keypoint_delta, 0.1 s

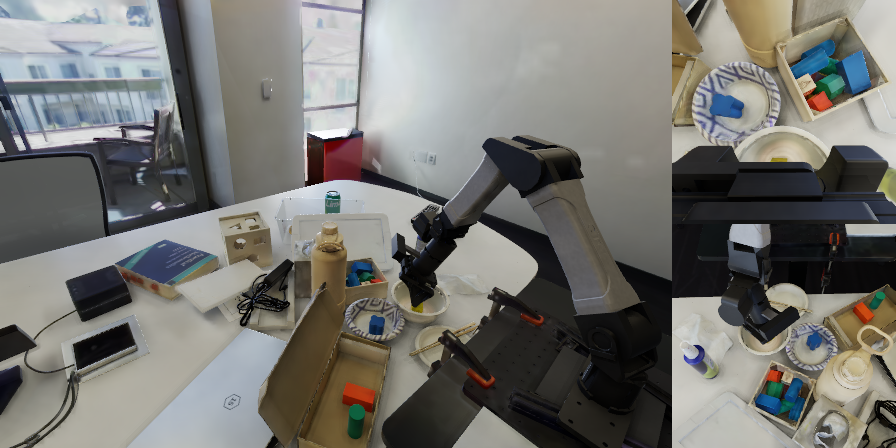R 234 590 690, -46 89 6, 14 1 99, 44. Camera 637, 1 47 88, 100 -3 0

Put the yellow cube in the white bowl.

R500501498501499504499500496
